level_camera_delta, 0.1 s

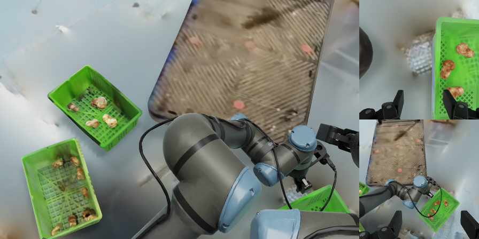R 308 633 288, 17 86 48, 94 1 -35, 88. L 387 1289 443, 17 98 -7, 43 -14 -89, 62. Camera 1484, 0 88 47, 100 0 0

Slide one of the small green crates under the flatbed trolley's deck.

L526526479498503502499
